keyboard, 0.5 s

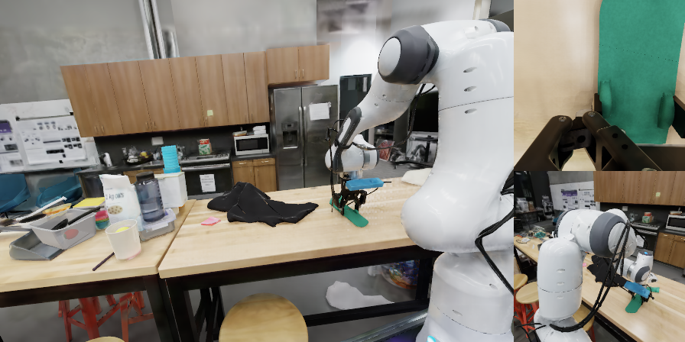R 371 444 835, -1 100 -1, -99 -1 -11, 63. Camera 451, -2 25 97, 100 9 0

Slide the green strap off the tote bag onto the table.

> x40
